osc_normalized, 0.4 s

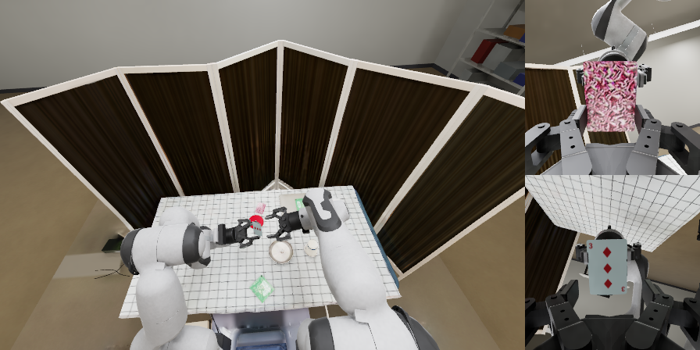R 407 -37 342, 2 90 -44, -96 -11 -26, 70. L 420 20 289, 0 -91 42, -95 -12 -28, 51. Camera -40 -45 1158, 68 3 -73, 2 -100 -3

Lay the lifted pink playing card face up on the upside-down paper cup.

[-0.007, 0.030, 0.053, 0.019, -0.026, 0.036, -0.66, 0.000, 0.000, 0.000, 0.000, 0.000, 0.000, 0.02]
